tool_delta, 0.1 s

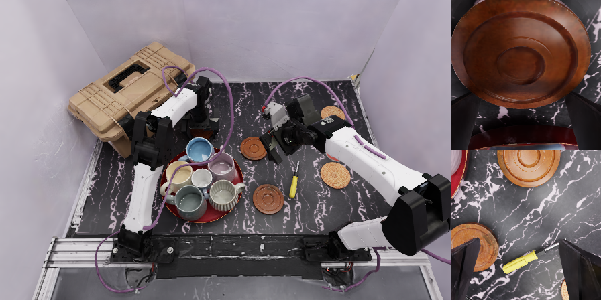R 157 700 420, -38 82 42, 74 0 67, 87. L -119 837 574, 1 99 15, 100 -1 1, 92. Camera 852, -2 86 51, 100 3 0

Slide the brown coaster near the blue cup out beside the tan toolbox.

R500500500500500500501 L534514505500516504500
